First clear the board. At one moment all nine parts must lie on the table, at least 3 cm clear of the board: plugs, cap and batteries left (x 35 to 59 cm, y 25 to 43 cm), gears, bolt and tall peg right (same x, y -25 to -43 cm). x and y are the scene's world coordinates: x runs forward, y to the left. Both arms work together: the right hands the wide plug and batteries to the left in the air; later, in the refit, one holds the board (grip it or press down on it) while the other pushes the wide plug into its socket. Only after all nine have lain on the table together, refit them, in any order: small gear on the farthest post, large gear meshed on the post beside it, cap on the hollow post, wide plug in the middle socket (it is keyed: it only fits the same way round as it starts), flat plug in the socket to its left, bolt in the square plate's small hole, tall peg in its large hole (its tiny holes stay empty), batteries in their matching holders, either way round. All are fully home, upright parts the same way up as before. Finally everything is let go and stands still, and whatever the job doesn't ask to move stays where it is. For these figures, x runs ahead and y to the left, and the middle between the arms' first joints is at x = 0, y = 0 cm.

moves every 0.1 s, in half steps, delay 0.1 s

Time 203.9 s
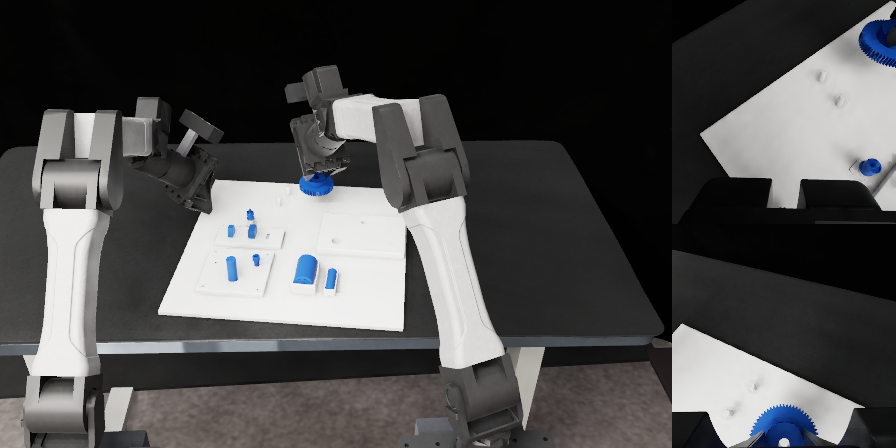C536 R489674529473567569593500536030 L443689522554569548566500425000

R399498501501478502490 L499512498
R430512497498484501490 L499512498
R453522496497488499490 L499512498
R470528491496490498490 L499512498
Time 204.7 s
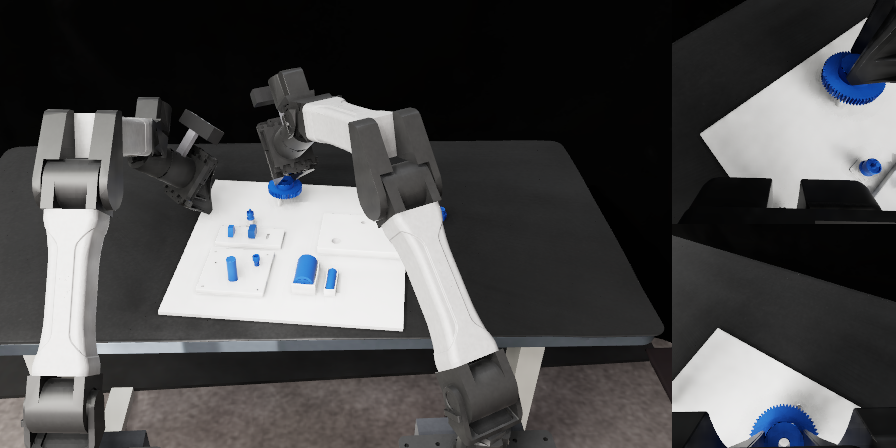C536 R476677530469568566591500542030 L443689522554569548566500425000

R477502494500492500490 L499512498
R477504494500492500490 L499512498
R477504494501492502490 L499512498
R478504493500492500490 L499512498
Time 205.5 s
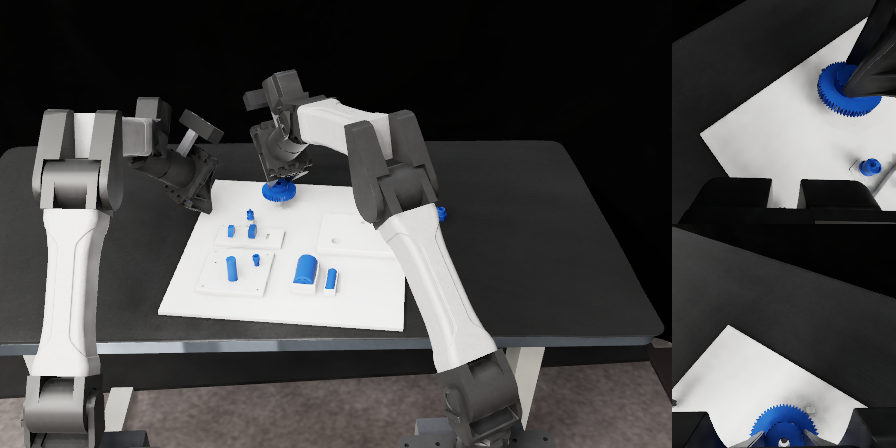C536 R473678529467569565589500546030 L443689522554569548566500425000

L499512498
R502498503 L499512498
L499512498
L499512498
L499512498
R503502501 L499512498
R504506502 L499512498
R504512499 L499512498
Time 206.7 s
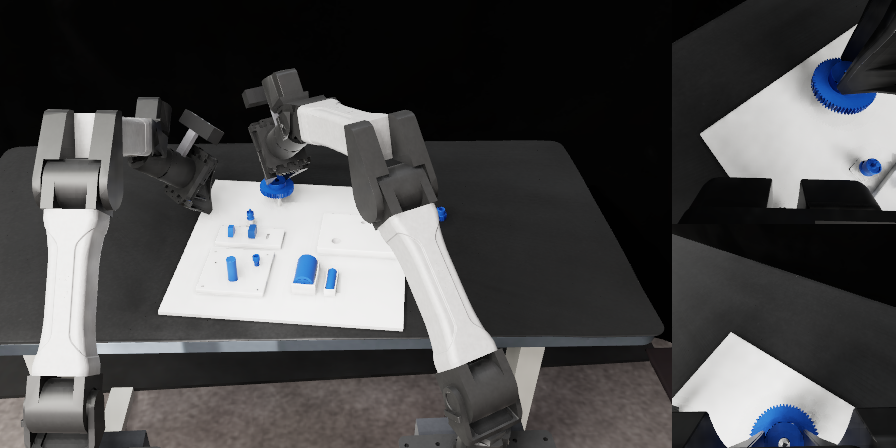C536 R473677531466567566589500546030 L443689522554569548566500425000

R508532490492502496490 L499512498
R506526491493502497490 L499512498
R507520493493502497490 L499512498
R507520493493502497490 L499512498
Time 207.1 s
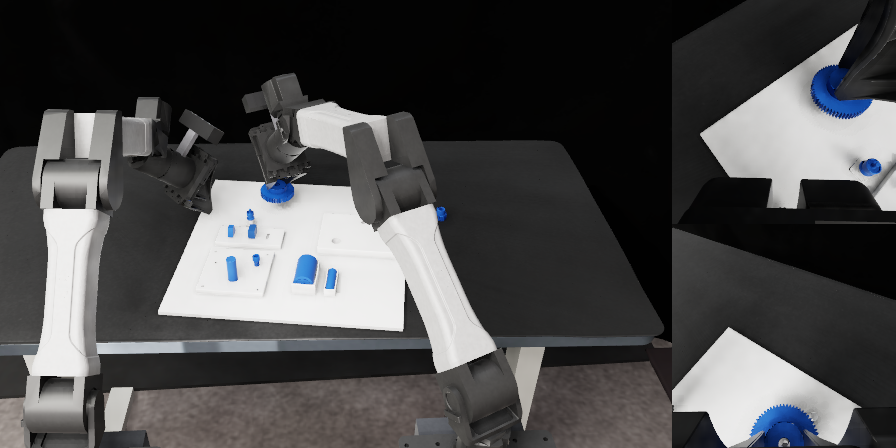C536 R473680531466568565589500546030 L443689522554569548566500425000

R506522491493502497490 L499512498
R506518491 L499512498
R506514491 L499512498
R506512491 L499512498
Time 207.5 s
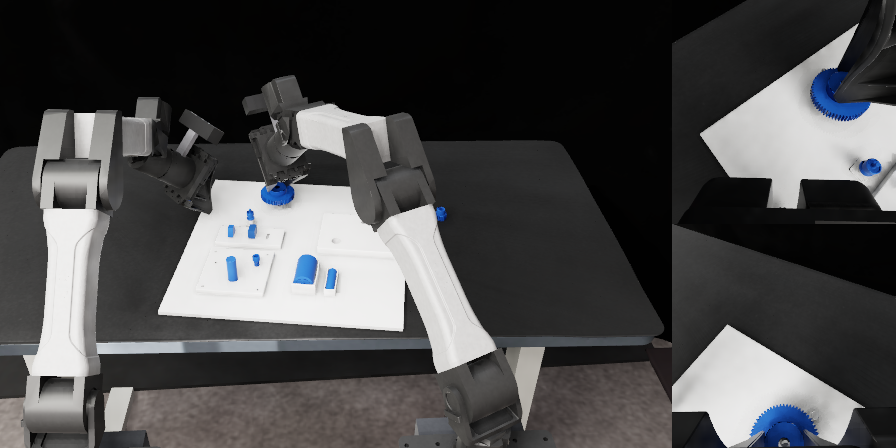C536 R473681530466568565589500546030 L443689522554569548566500425000

R506514491 L499512498
R506514491 L499512498
R506512491 L499512498
R504512492 L499512498
R504512492 L499512498
R504512492 L499512498
R504512492 L497512499
R505512494 L499512498
R504510492 L499512498
R503510493 L499512498
R504510495 L499512498
R504508495 L499512498
R505506494 L499512498
R504506492 L499512498
R504506492 L499512498
R505506489 L499512498
R507508488 L499512498
R508508487 L499512498
R510508486 L499512498
R509508484 L499512498
R507508485 L499512498
R505500489 L499512498
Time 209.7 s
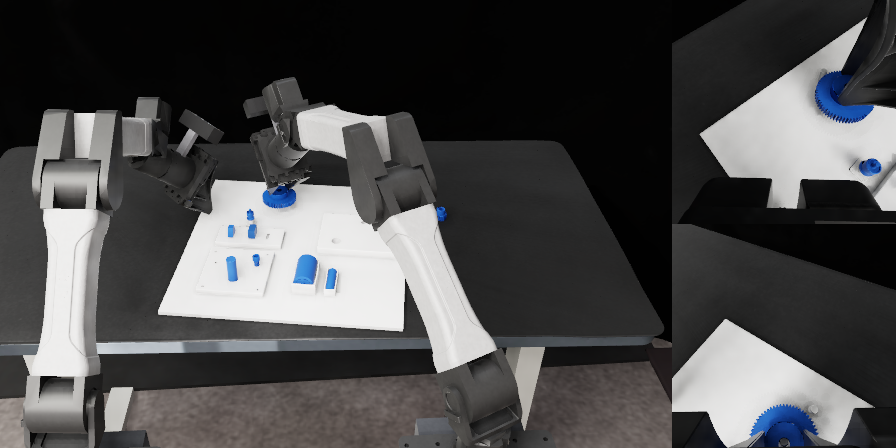C536 R474682529467569564589500546030 L443689522554569548566500425000

R505496489 L499512498
R505494489 L499512498
R505492489 L499512498
R505490489 L499512498
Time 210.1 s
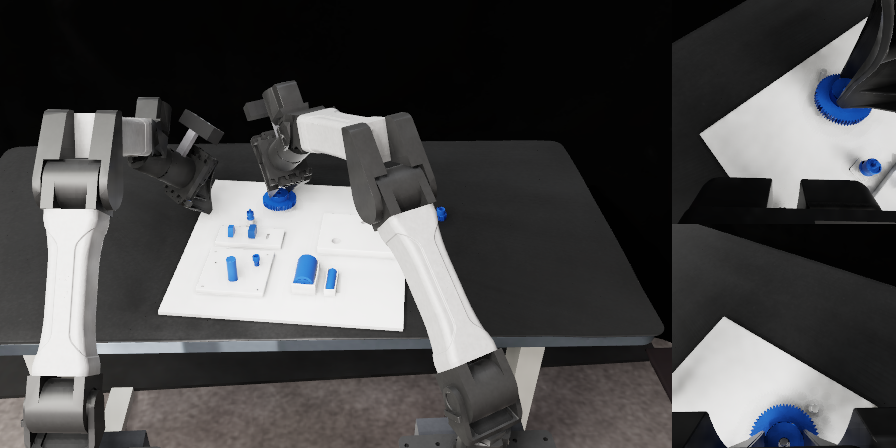C536 R474683529467569564589500546030 L443689522554569548566500425000

R505490489 L499512498
R505490489 L499512498
R505490489 L499512498
R503490491 L499512498
R503490491 L499512498
R502492492 L499512498
R502494492 L499512498
R501496494 L499512498
R501498497 L499512498
R499500498 L499512498
R497502499 L499512498
R497502502497500499490 L499512498
R498506504 L499512498
R496504508 L499512498
R495508506 L499512498
R495512506 L499512498
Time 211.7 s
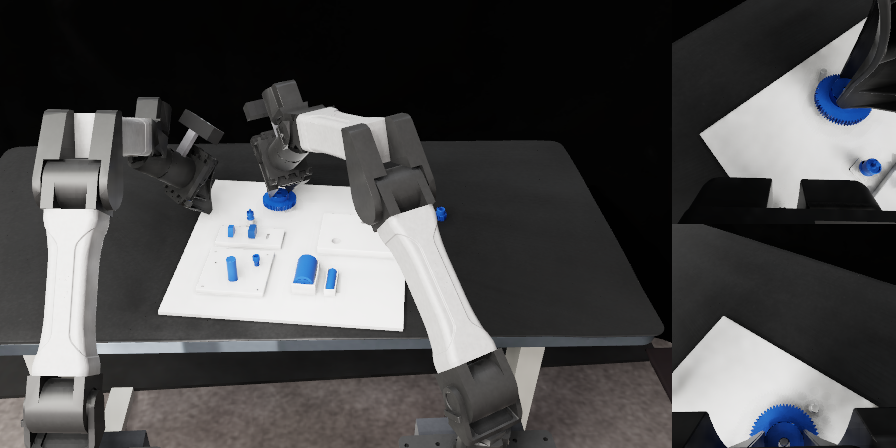C536 R474683529468570564589500545030 L443689522554569548566500425000

R496516505497500499490 L499512498
R498518504 L499512498
R496514505 L499512498
R496512505 L499512498
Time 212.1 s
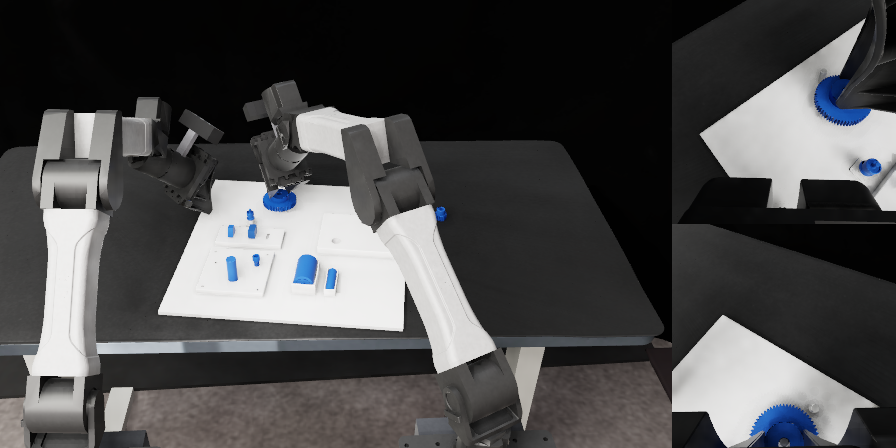C536 R474684529468571563589500545030 L443689522554569548566500425000

R496512505 L499512498
R496512505 L499512498
R496512505 L499512498
R498510504 L499512498
R497506502 L499512498
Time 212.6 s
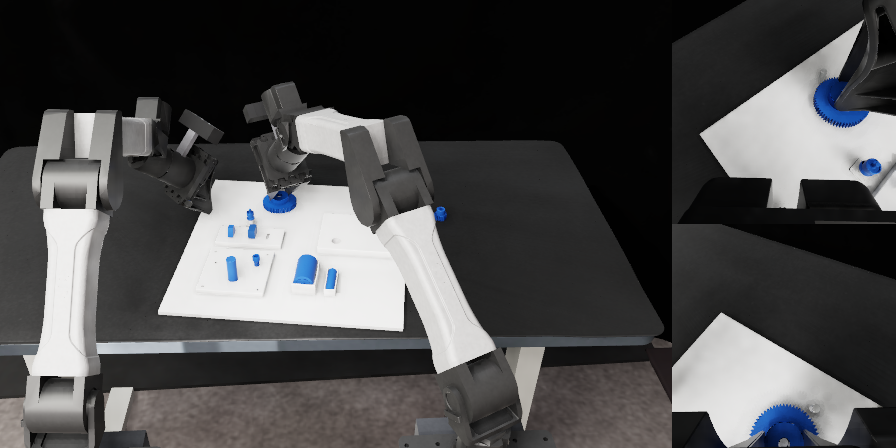C536 R474685529468571562589500545030 L443689522554569548566500425000

L499512498
L499512498
R498500501501500502514 L497512499
R499502503501500502510 L499512498
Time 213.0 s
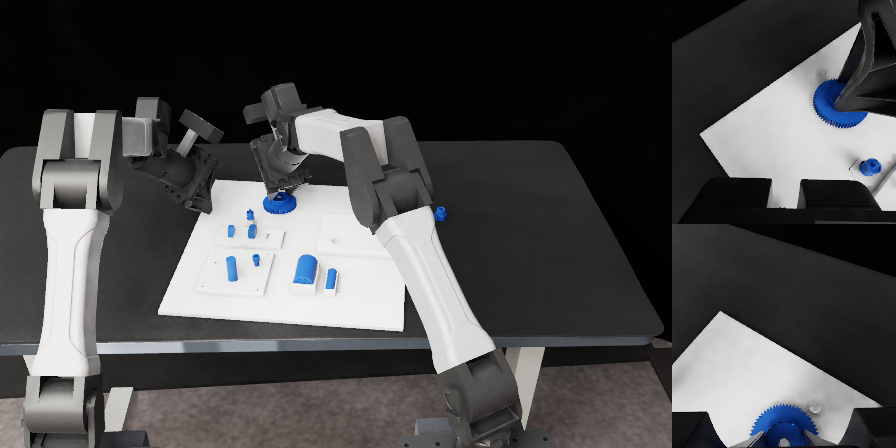C536 R474685529468572562589500545030 L443689522554569548566500425000

R498502501501500502508 L499512498
R497496502503500501495 L499512498
R496496501 L499512498
R498496501 L497512499
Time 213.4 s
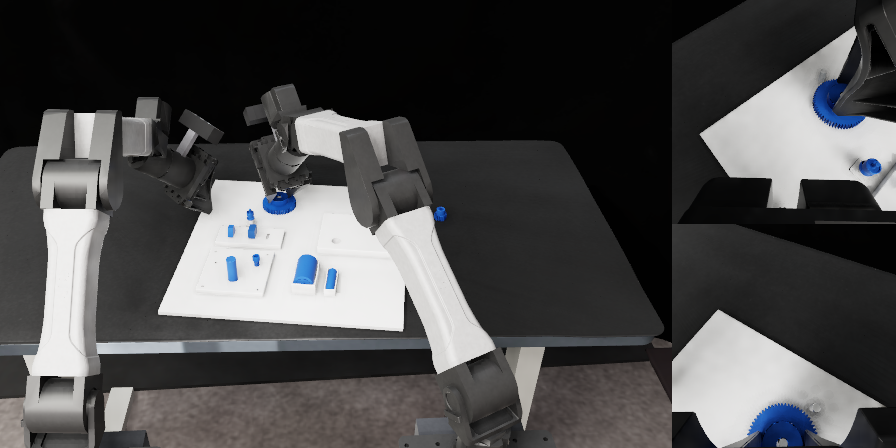C536 R474686529469572562589500545037 L443689522554569548566500425000

L499512498
R503438501511500505500 L499512498
R507380500518500509500 L499512498
R533360487518506509500 L497512499
R555340482521510510500 L499512498
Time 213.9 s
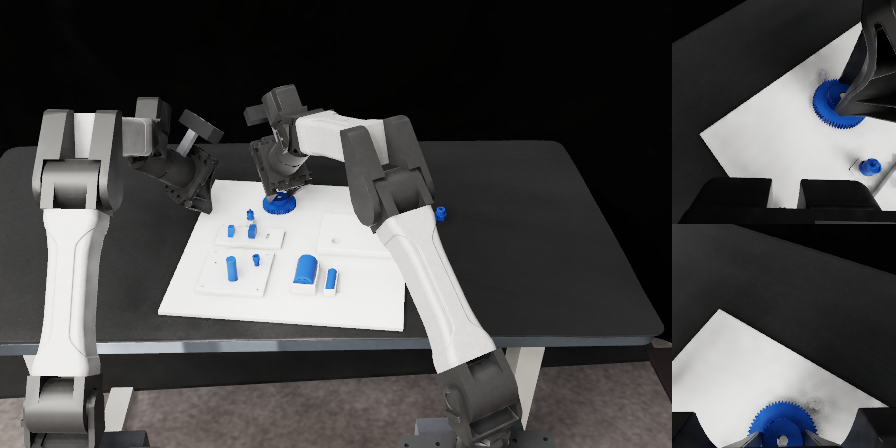C536 R474685528469572562589500545037 L443689522554569548566500425000

R595366483521518510500 L499512498
R631404490520526508500 L499512498
R664448488515534504500 L499512498
R673476481510536500500 L499512498
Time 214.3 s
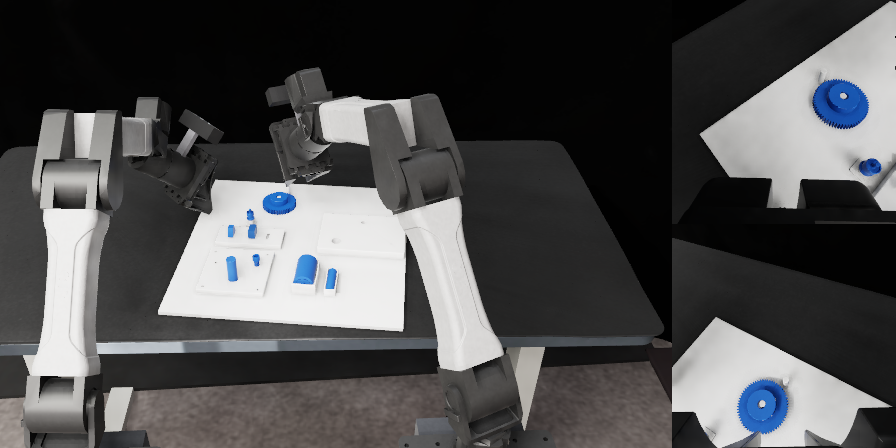C536 R487674524470566569592501539037 L443689522554569548566500425000

R667480475507534500500 L499512498
R660466475512532499500 L499512498
R657454482516532501500 L499512498
R656450483517532500500 L499512498
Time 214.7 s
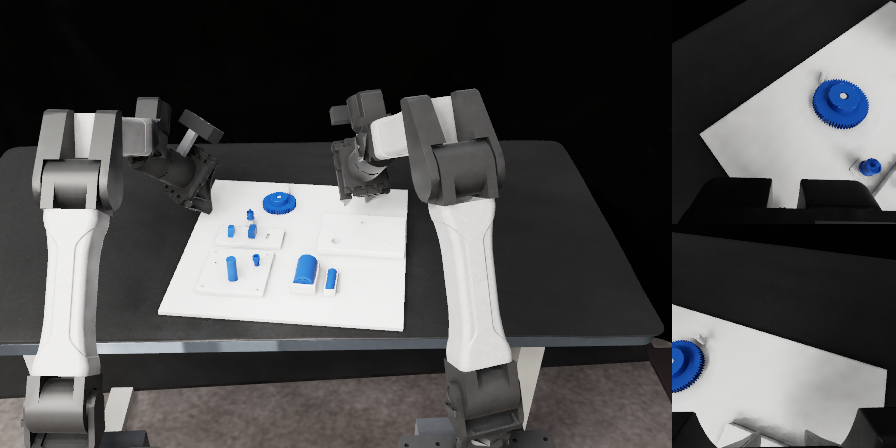C536 R513681518483569570597502522037 L443689522554569548566500425000

R642454488516528499495 L499512498
R627460488513526498495 L499512498
R607460490512522497500 L499512498
R593456490512518497500 L499512498
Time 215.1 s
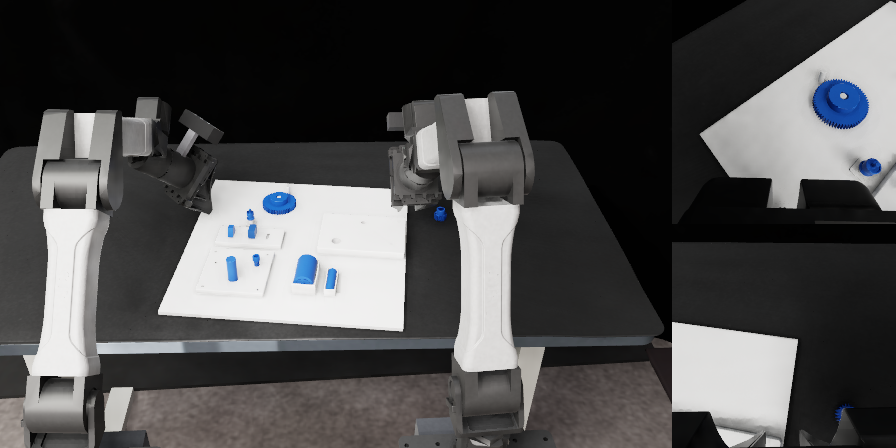C536 R535683514494568573600502506030 L443689522554569548566500425000

R577450496515514497500 L499512498
R567444498517510496500 L499512498
R543442502515506497500 L499512498
R526442506514502495500 L499512498
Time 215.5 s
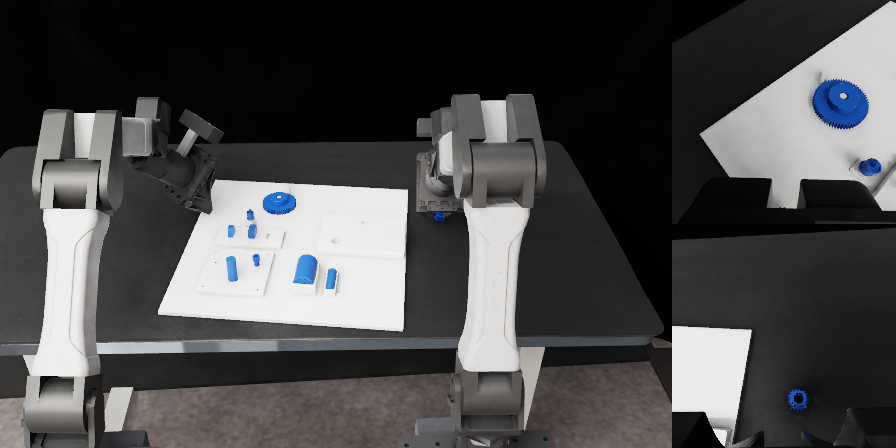C536 R546685512500568573600502498031 L443689522554569548566500425000

R515442507514500495500 L499512498
R513442508514500495500 L499512498
R513444508514500495500 L499512498
R513442508514500495500 L499512498
R512450507512500497500 L499512498
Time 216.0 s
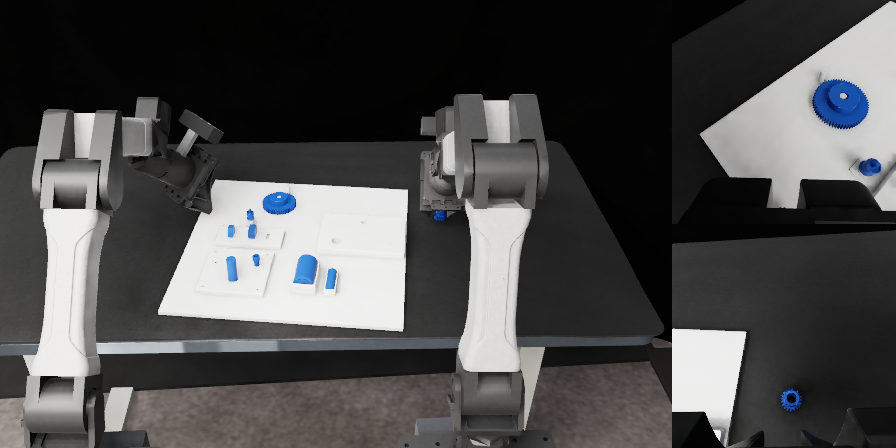C536 R547682512501567574600502497031 L443689522554569548566500425000

R512468504508500497500 L499512498
R508490502 L499512498
R503502501 L499514498
L499512498
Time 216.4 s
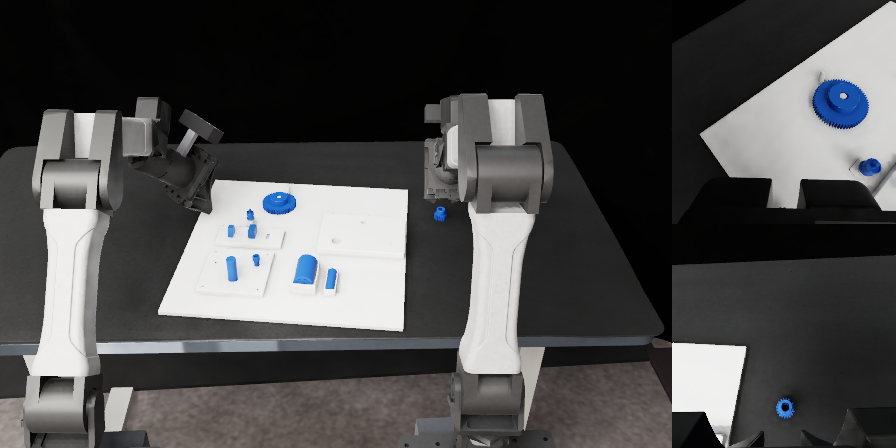C536 R549677513502563577600500498031 L443689522554569548566500425000

L499512498
L499512498
L499512498
L499512498
L497512499
R501514516 L499512498
R501526530503500501500 L497512499
R503536544 L499512498
R504546548 L499512498
R504542541 L499512498
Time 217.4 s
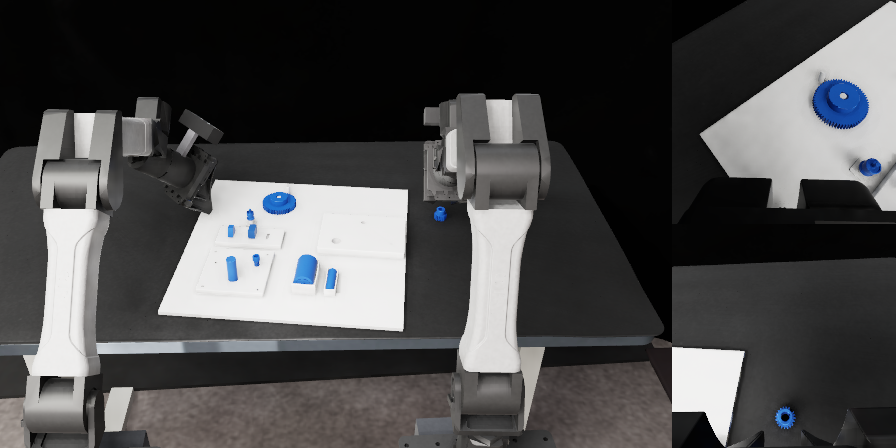C536 R549680516502563578600500498031 L443689522554569548566500425000

R505532535 L499512498
R504524527500500500500 L499512498
R503524522 L499512498
R504516519 L499512498
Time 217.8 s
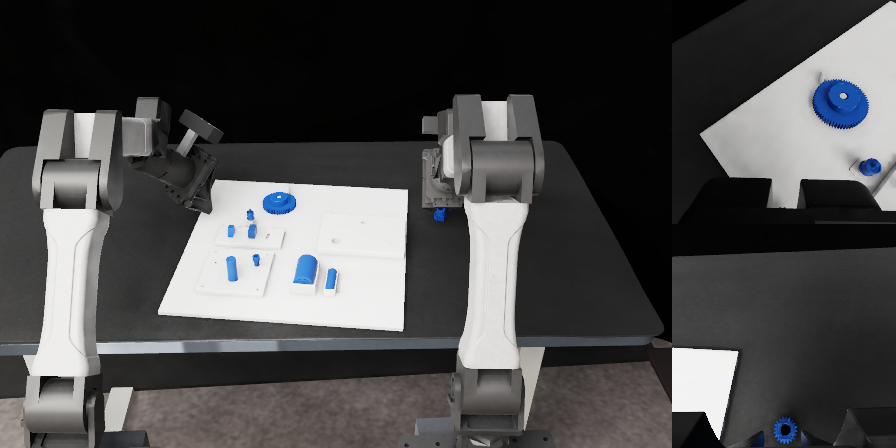C536 R549686519502563577600500498031 L443689522554569548566500425000

R502512518 L497512499
R502506518 L499512498
R504506517 L499512498
R504506517 L499512498
R503506515 L499512498
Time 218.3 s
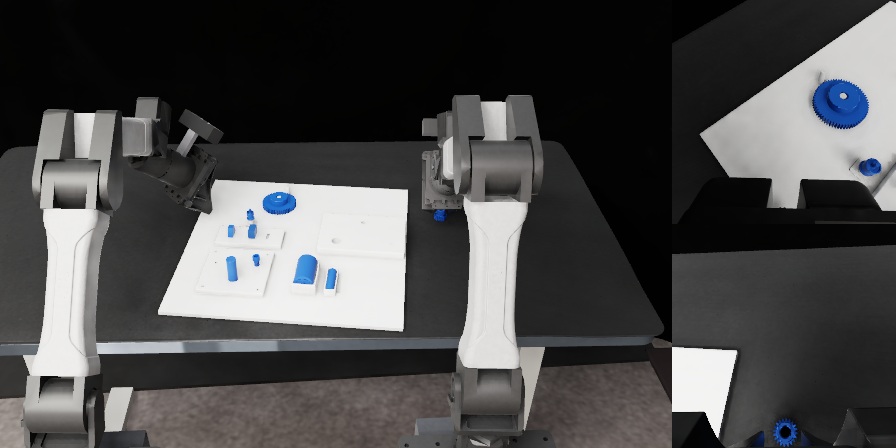C536 R549687520502563577600500498031 L443689522554569547566500425000

R502506511 L499512498
R500502507 L499512498
R501500504 L499512498
L499512498
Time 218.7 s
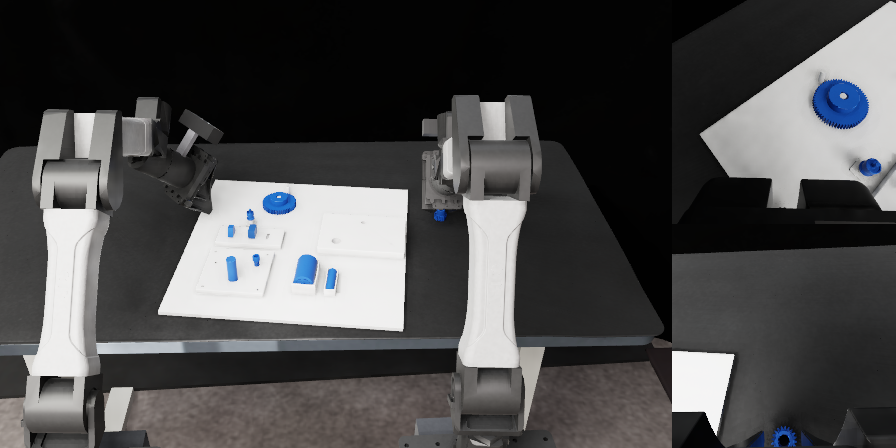C536 R549687521502563577600500498031 L443689522554569547566500425000

L499512498
L499512498
R498500501498500501468 L499512498
R496500501498500501468 L499512498
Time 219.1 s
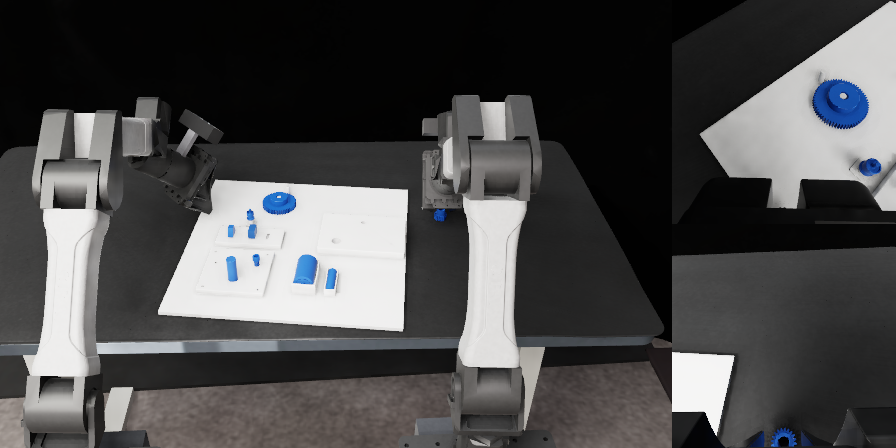C536 R549687521502563578600500498024 L443689522554569547566500425000

R493464505507500500483 L499512498
R493434507514500500488 L499512498
R487426506514498500488 L499512498
R483418507514498500488 L499512498
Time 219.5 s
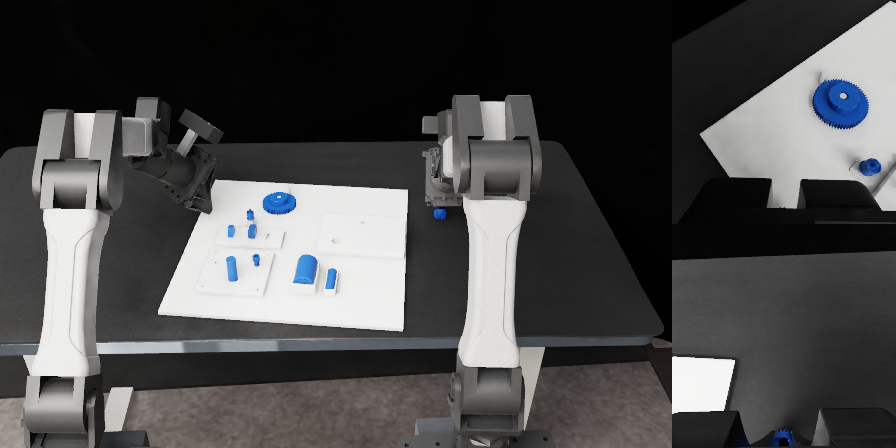C536 R549686522502562578600500498012 L443689522555569547566500425000

R434420516513490501490 L499512498
R386428525510480500490 L499512498
R342440531507474500490 L499512498
R320456534506470501490 L499512498
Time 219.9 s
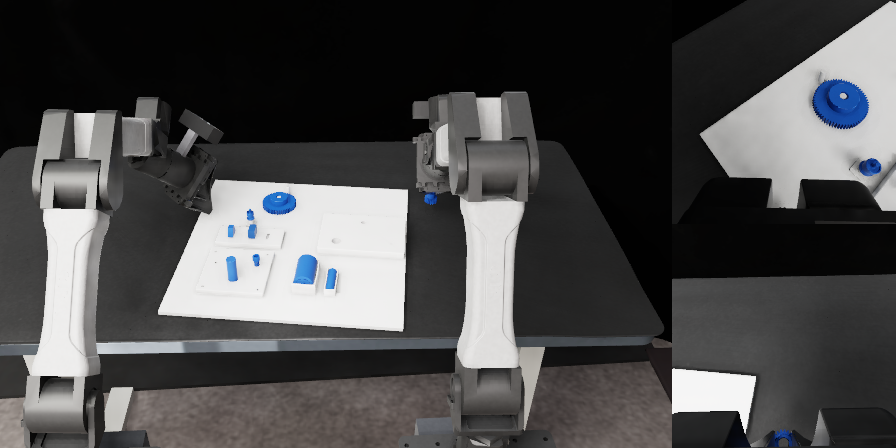C536 R541678526497559581600500504012 L443689522555569547566500425000

R323482531500472500490 L499512498
R334508524494474499490 L499512498
R342518521492476498490 L499512498
R342510524494476499490 L499512498
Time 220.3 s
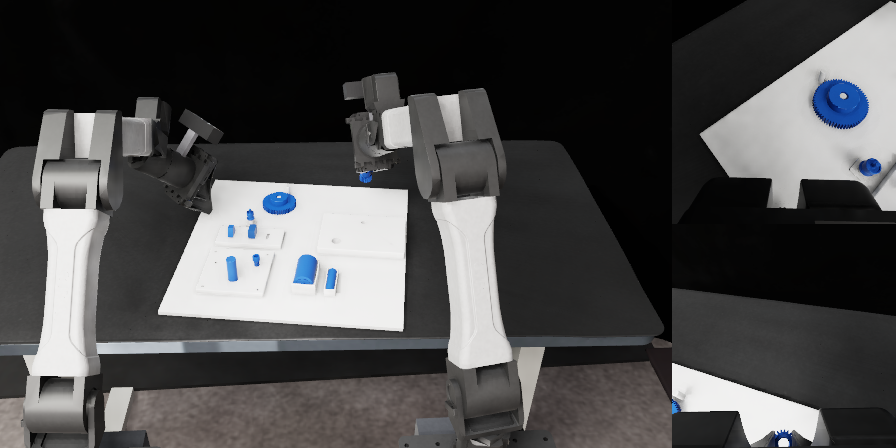C536 R511673533481557580597500524012 L443689522555569547566500425000

R353500523497478499490 L497512499
R363494519498480501490 L499512498
R385498513497484499490 L499512498
R403502511497486499490 L499512498
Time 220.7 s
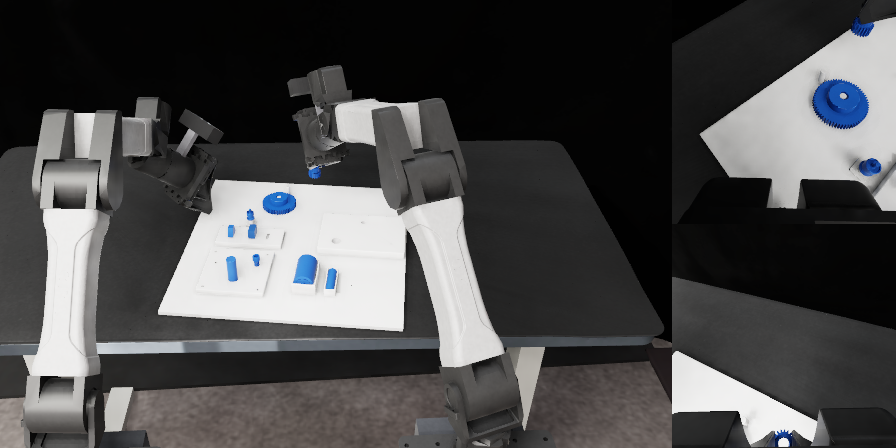C536 R488673538470558576593500536012 L443689522555569547566500425000

R435516501496490498490 L499512498
R459528494494494499490 L497512499
R478534489493496497490 L499512498
R483534485492498496490 L499512498
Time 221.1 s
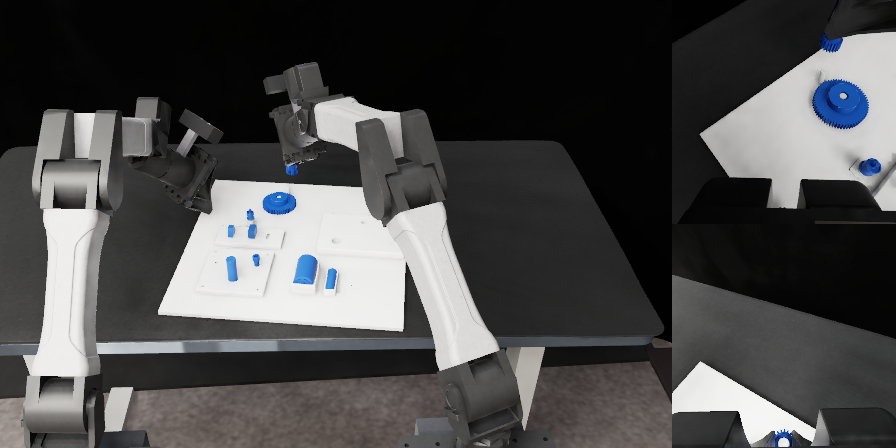C536 R480674540467558574591500540012 L443689522555569547566500425000

R484524487493498497490 L499512498
R487514487 L499512498
R485508489 L499512498
R485506489 L499512498
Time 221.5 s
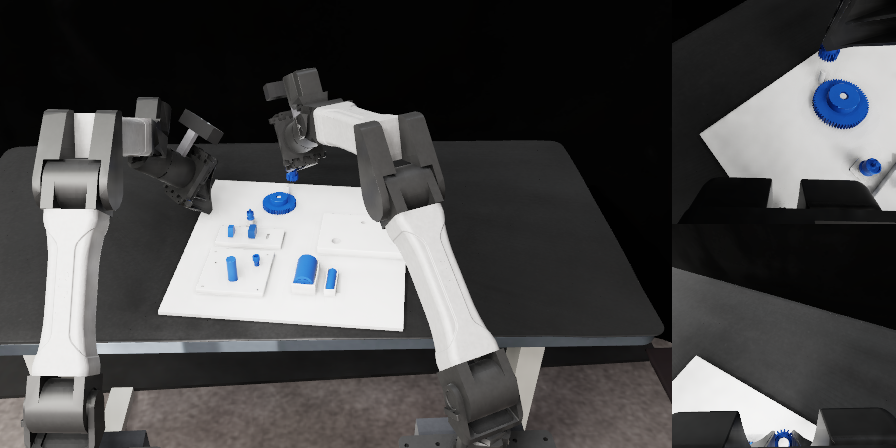C536 R480677540468560573591500540012 L443689522555569547566500425000

R485506489 L499512498
R485506489 L499512498
R485508489 L499512498
R486508490 L499512498
R493506493 L499512498
